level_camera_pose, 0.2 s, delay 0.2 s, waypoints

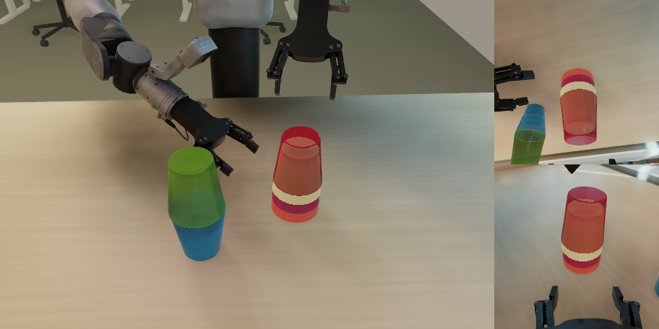R -16 377 517, 75 42 -51, -56 0 -83, 70. L 82 241 495, -11 78 -62, 98 -1 -19, 69. Camera 437, 0 61 79, 100 1 0
R496594379575542449444500417070 L521560374489578438598499481069

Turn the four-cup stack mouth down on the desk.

L521557374489577438598499481070
